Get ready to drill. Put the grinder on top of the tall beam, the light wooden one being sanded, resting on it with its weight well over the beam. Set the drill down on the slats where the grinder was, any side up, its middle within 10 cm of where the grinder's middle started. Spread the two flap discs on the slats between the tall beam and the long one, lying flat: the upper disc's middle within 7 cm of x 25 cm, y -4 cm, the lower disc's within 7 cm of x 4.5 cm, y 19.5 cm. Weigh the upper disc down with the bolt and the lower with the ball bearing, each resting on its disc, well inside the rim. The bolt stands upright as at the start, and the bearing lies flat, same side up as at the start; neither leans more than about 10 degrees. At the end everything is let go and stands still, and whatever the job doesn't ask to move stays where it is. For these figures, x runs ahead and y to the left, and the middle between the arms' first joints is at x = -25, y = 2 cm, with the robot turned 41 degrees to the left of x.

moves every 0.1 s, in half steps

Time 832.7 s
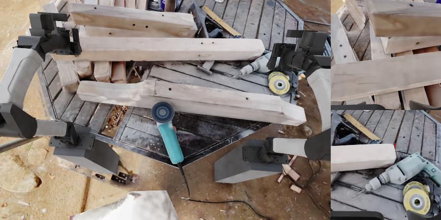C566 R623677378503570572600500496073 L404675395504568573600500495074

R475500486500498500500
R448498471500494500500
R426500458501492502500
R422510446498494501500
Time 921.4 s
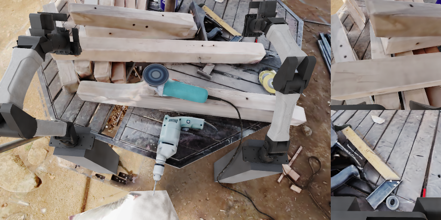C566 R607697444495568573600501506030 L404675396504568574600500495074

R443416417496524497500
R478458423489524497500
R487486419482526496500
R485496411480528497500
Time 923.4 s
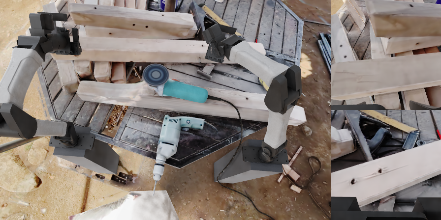C566 R563699403519573566595503469030 L404675396504568574600500495074

R490506417498528492500
R504504430495522491500
R505524436495520491500
R508544446495520491500
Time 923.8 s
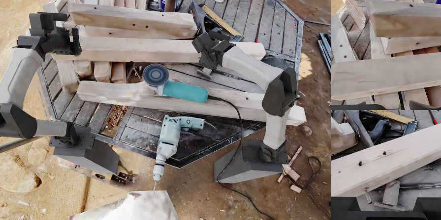C566 R556700395522573565593505463030 L404675396504568574600500495074

R516552453496520488500
R521572462493516488500
R521588471493512486500
R526598484495510487500
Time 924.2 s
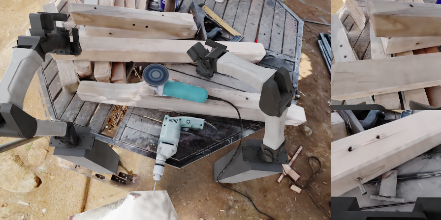C566 R555710391527574561590502457030 L404675396504568574600500495074

R524596499499508489500
R520578512503506494500
R517558525504504495500
R517532532505504497500
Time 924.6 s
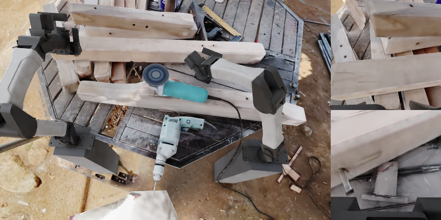C566 R555722391529575560590500456030 L404675396504568574600500495074

R522514534504502495500
R528504535503502494500
R527496538502502495500
R520492530
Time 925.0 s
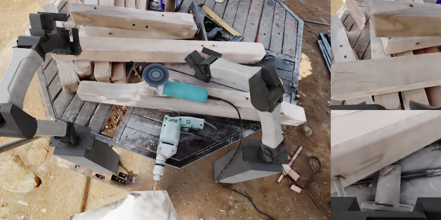C566 R556725394530574560589500455030 L404675396504568574600500495074

R519490524
R521488514504502495500
R521488509505504497500
R520490503505504497500
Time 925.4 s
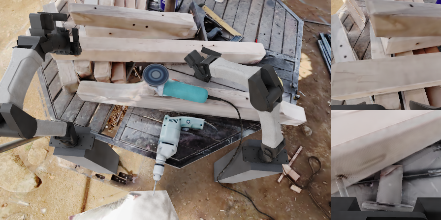C566 R555725394529575559590500456030 L404675396504568574600500495074

R520490496505504497500
R520490492505504497500
R519490485505504497500
R519486485504504495500
R519488485504504495500
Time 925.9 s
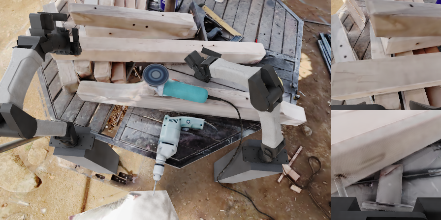C566 R555725394529574560590500456030 L404675396504568574600500495074

R519488485504502495500
R519486485
R519486485
R519488485
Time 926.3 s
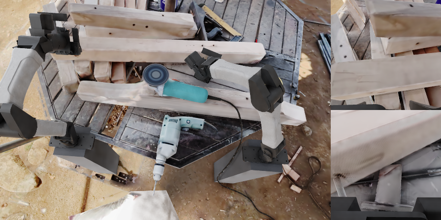C566 R556725394530573561590501456030 L404675396504568574600500495074

R518488486
R512488489
R506488495
R503488496
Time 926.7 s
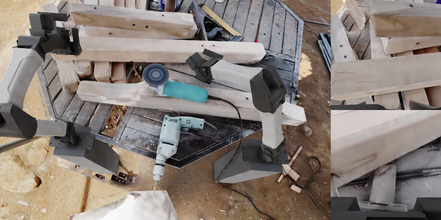C566 R557725393531573561589500455030 L404675396504568574600500495074

R503490496
R501492497
R502496499
hold
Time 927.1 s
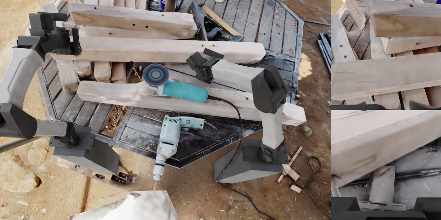C566 R558724393531572561589500455030 L404675396504568574600500495074

hold
hold
R500500509
R499500519
R499500528
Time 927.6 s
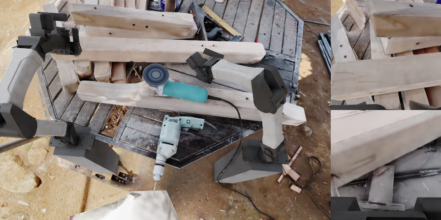C566 R558723393532573561589499455030 L404675396504568574600500495074

R499500537
R501504545
R502506555
R504510554
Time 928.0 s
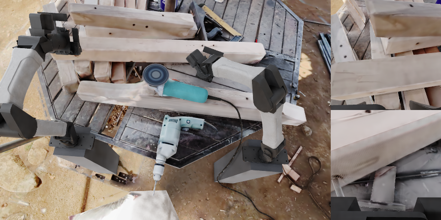C566 R558722393530575559590497457030 L404675396504568574600500495074

R503510553507504501500
R502510546510506502500
R503510539510506502500
R502510533511506503500
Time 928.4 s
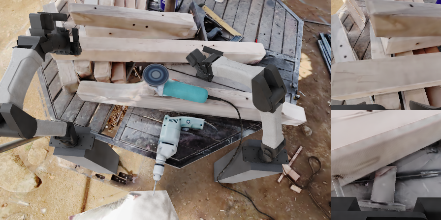C566 R558722393531576558590496457030 L404675396504568574600500495074

R501510527511506503500
R500510522511506503500
R499510516510506502500
R500510513510506502500
R500510513510506502500
R500510513510504502500
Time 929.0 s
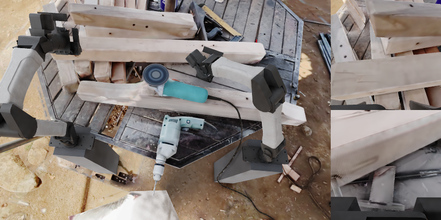C566 R558723393532575558590496456030 L404675396504568574600500495074

R497508515509504504500
R497506515509504504500
R493504517507504505500
R493504517507502505500
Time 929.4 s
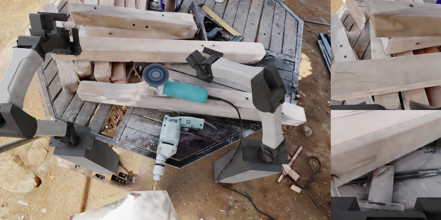C566 R558723392532574558590496456030 L404675396504568574600500495074

R493504517507502505500
R495504516507502505500
R494504514506502503500
R496502513506502503500
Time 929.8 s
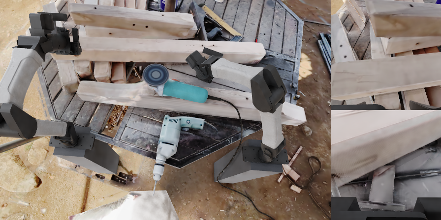C566 R558724393532574559590497456030 L404675396504568574600500495074

R496500513505502504500
R498500513
R498500513
R497500511
R497500511
R497500511
R497500511
R497500511
R497500511
R497500511
R497500511
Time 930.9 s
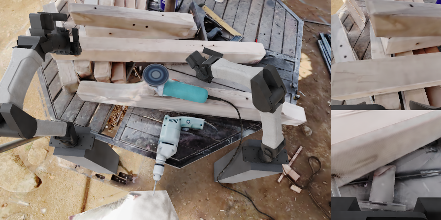C566 R558724393532574560590497456030 L404675396504568574600500495074

R498500510
R498500510
R498500510
R499500507
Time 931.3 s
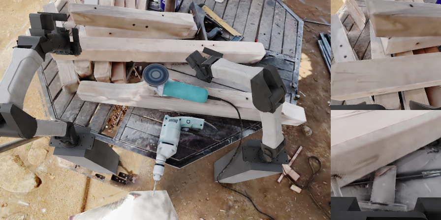C566 R557724394531573560590499456030 L404675396504568574600500495074

R500500504
R502500504
R502500504
R502500504
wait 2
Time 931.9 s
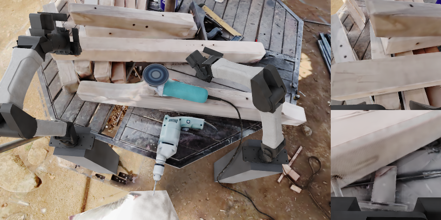C566 R557724394531573561589500455030 L404675396504568574600500495074

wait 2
R503502510
R503500519
R505500527
R505500536
R506502537
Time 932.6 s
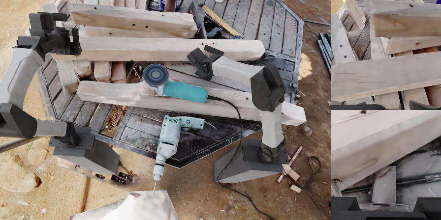C566 R557723397530574561589502454030 L404675396504568574600500495074

R507502535499498494500
R507502526499498494500
R505502522
R506502511
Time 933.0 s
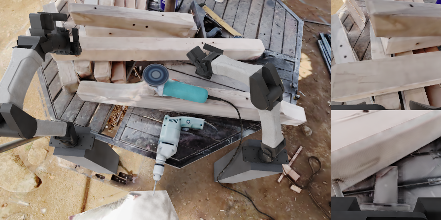C566 R557723399530574560589500455030 L404675396504568574600500495074

R505502502
R504502495
R504502495
R503502489
R504502482
R504502478
R503500471
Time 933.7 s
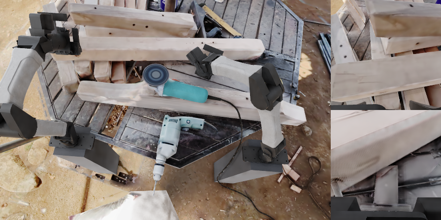C566 R557724399530573561589502454030 L404675396504568574600500495074

R505498470497498495500
R507494469495498494500
R507494469494498492500
R506492468494498492500
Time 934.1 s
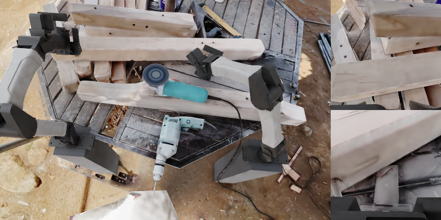C566 R557725399530572562589503454030 L404675396504568574600500495074

R507492469494498492500
R507492469494498492500
R507494469494496492500
R507494469492496493500
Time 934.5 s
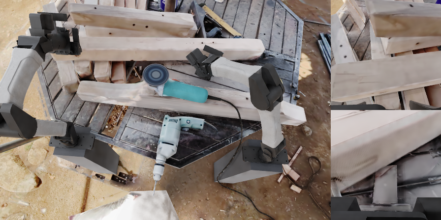C566 R557725399531572563588503453030 L404675396504568574600500495074

R506494472493496495500
R504498478491496496500
R502504478491496496500
R501510481491496496500
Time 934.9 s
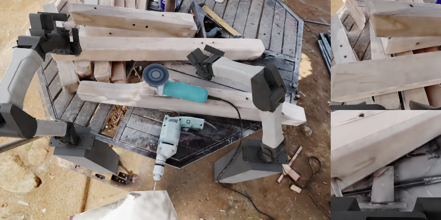C566 R558722397532571563589501454030 L404675396504568574600500495074

R501512484492496497500
R499510489493498499500
R499508494
R496506497
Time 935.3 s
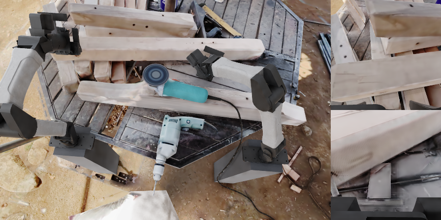C566 R559723395533572561589498454030 L404675396504568574600500495074

R494504501
R495504503
R495502503
R497502504
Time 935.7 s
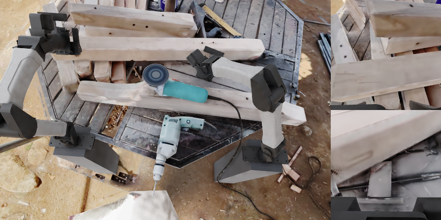C566 R559724395532573560589499454030 L404675396504568574600500495074

R497502504
R498500505
R498500505
R498500505
R497500504
R497500504
R497500504
hold
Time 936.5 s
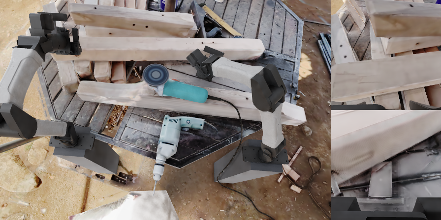C566 R558723395532573560589499454030 L404675396504568574600500495074

hold
R500504500
R500504500
R500504500
R502482486499500498540
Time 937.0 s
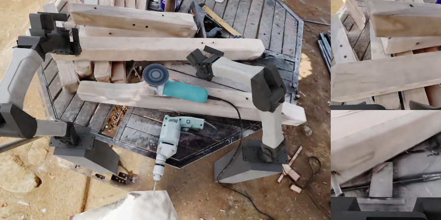C566 R558723395531573561589500454036 L404675396504568574600500495074

R500458470499500498540
R511418460493506504531
R521378458489510508509
R543354466484520517500
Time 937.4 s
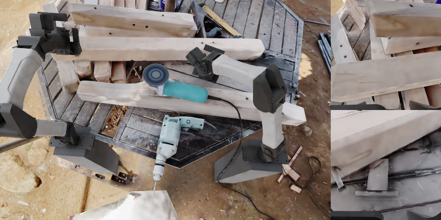C566 R558716391532576556589497454073 L404675396504568574600500495074

R566352470479526525500
R598402471470530525500
R617452468463532524500
R589486463466522518500
